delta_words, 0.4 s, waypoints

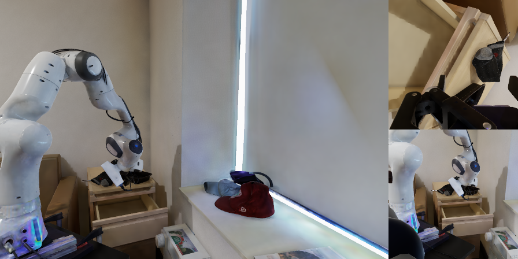R -424 434 1271, -46 65 60, -65 -71 27, 89. Camera 525, 0 12 99, 100 -2 0

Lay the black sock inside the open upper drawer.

R left 87 up 30 away 148 tipnear 18 ccw 5 tipright 24 open 1
